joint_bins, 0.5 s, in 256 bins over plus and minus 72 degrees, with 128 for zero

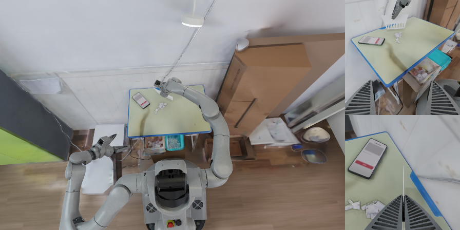R joints 48 -11 -101 -62 77 -56 8, 721 45 113, 47 23 -85, 79 -53 29, 1. L joints 116 41 -76 -144 -46 45 -55, 319 324 150, 55 -50 -67, -67 -74 0, 119. Camera -139 -15 1327, 47 -1 -88, -6 -100 -2

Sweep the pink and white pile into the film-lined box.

126 127 130 123 132 126 120 0 128 128 128 128 128 128 128 253
